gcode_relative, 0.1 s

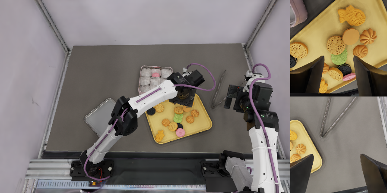R 241 -352 199, 74 -15 -66, -20 -98 0, 87. L 295 -126 89, 33 -17 -93, -32 -95 6, 56. Camera -159 13 965, 49 4 -87, 1 -100 -4

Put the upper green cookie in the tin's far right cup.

T2 G91 G1 X-5.6 Y-1.3 Z-5.5 A0.5 B0.2 C-0.4 S57.0
